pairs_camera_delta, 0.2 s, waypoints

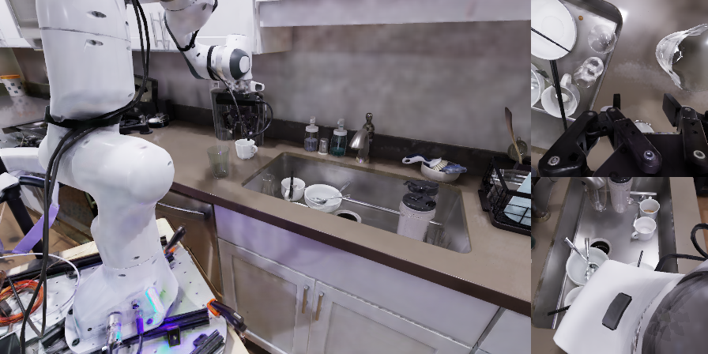R -93 -153 992, -1 88 48, -99 -9 13, 54. Camera 486, -1 -88 -47

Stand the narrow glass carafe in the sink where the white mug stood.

position x=+35 y=+17 z=+3 rotation rx=+4.4 ry=-13.0 rz=-5.5 grip=+6
